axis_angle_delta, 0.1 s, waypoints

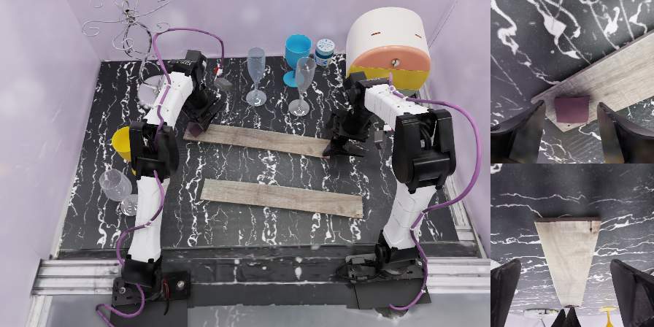R 372 -223 51, 2 13 -99, -97 25 1, 91. L 491 166 32, 14 -17 -98, -75 -66 1, 54. Camera -174 47 962, 47 -1 -88, -8 -100 -3

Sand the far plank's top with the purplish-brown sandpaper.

right position: 0.0 0.0 0.1; rotation: -0.29 0.56 0.78 0.3; gripper: 9.1
left position: -0.1 0.0 -0.8; rotation: -0.04 0.49 0.87 0.9; gripper: 5.3
